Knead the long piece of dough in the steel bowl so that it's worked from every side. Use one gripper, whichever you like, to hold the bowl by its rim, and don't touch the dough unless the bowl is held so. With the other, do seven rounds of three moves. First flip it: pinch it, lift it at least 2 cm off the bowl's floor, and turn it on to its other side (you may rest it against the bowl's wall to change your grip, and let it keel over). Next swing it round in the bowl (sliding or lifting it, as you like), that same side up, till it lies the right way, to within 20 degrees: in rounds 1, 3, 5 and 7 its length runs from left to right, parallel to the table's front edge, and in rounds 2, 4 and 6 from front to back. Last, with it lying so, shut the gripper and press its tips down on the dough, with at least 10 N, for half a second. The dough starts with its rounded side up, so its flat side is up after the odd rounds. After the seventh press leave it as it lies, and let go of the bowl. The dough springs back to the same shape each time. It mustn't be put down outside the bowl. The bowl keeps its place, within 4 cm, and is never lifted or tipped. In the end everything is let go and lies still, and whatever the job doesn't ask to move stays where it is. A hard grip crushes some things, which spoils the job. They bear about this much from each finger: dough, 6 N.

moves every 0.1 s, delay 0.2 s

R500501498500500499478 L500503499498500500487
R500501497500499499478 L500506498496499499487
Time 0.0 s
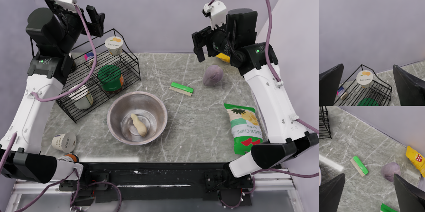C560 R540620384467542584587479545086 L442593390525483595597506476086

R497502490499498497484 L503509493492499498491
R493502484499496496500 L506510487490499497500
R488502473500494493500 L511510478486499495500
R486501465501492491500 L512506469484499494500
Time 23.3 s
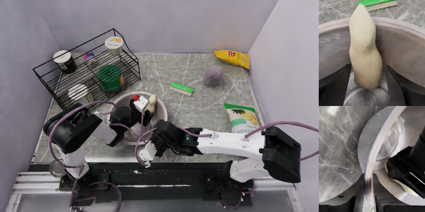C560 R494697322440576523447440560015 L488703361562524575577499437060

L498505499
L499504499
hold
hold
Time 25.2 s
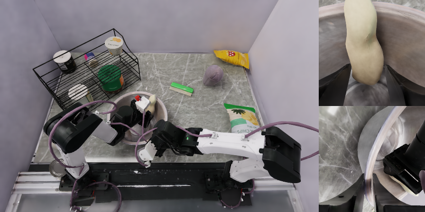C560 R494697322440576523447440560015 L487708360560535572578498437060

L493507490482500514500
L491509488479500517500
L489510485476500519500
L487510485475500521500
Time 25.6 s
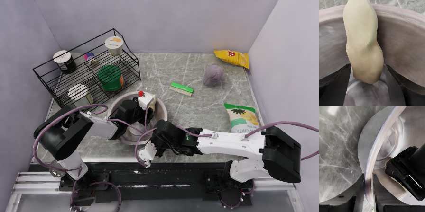C560 R494697322440576523447440560015 L487707361556548567578498437060

L486509484474500522500
L486509483474500522500
L486510482473500523500
L486516481472500524500
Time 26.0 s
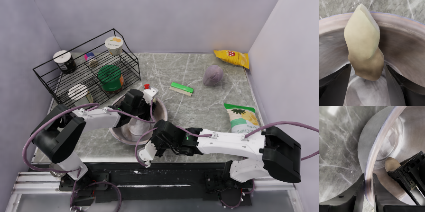C560 R494697322440576523447440560015 L487703362547567557578498438060

L485520479470501525500
L486519479471501524500
L487515480473501522500
L488512482476501519500
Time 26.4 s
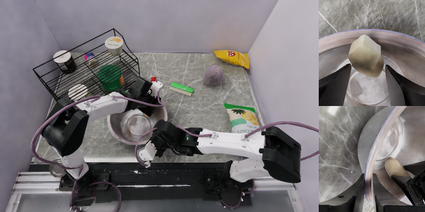C560 R494697322440576523447440560015 L488703363534584541579498438060

L489511483479501517500
L490511484482501515500
L491510486484501513500
L493509487488501511500
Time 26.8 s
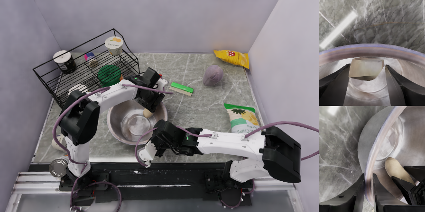C560 R494697322440576523447440560015 L488703364524593527579498439060

L494508489490501508500
L494508488493501507500
L494508489494501505500
L494508490495501505500
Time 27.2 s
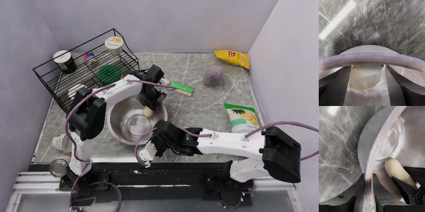C560 R494697322440576523447440560015 L489703364519596522579498439060

L494508491495501504500
L495508491495501504495
L495508492496501504495
L496507492496501503495
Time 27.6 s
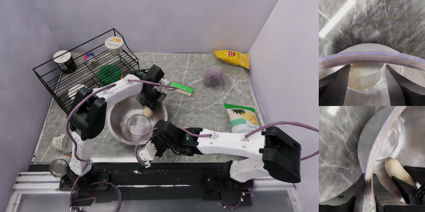C560 R494697322440576523447440560015 L488703363518596520579498439059

L497505494497500502495
L498502496499500501495
L499501498499500501495
L500501499500500501495
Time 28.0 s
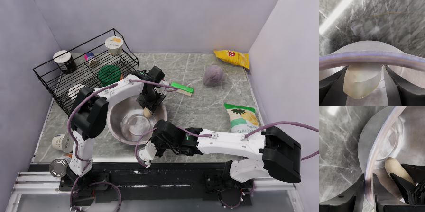C560 R494697322440576523447440560015 L487704361515597517579498438052

L500501500500500500495
L500500501500500500495
L500500501500500500495
L500500501500500500495
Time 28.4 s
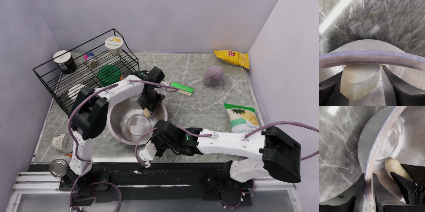C560 R494697322440576523447440560015 L487705361515597517579499438046

L500500501500500500495
L500500501500500500495
L500500501500500500495
L500500501500500500495
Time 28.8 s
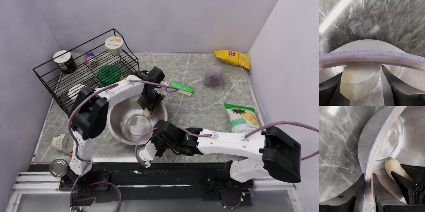C560 R494697322440576523447440560015 L487705361515598517579499438043

L500499502501500499508
L501498503502500498500
L502493503505500496500
L502487502507500494500
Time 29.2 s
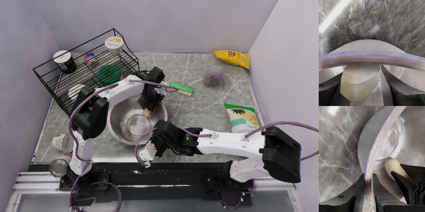C560 R494697322440576523447440560015 L487705361515598516579499438042

L502481502511500491500
L502475502515500488500
L502468502519500484500
L504461503522500481500
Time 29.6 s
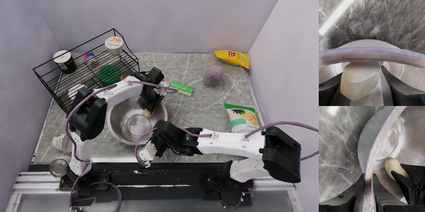C560 R494697322440576523447440560015 L487705360517596520579499438042

L508454509526499477500
L511451514529499474500
L513453517530499472500
L513456517530499471500
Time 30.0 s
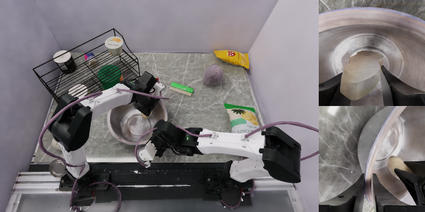C560 R494697322440576523447440560015 L484699357528590534578499438042

L513457517530499470500
L513455518531498469500
L511453515532499469500
L510450513532499468500
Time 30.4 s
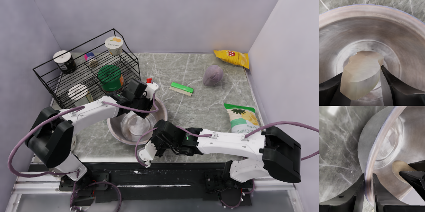C560 R494697322440576523447440560015 L484696356543575551579497438042

L507454509533499467500
L505457506533499466500
L503464504531499468500
L502465503529500471500
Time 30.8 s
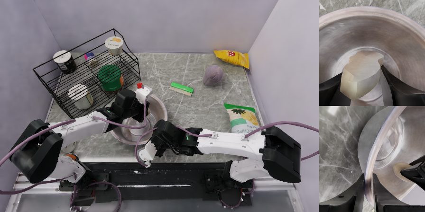C560 R494697322440576523447440560015 L482696354554555564579494439042

L504464505525500475500
L505464506521500479500
L505469506516501483500
L505472505513501487500
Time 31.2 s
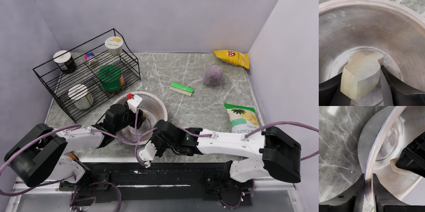C560 R494697322440576523447440560015 L480698352560537571579491439042

L503478504510501490500
L503480503508501491500
L502484501507501492500
L501488500506501493500
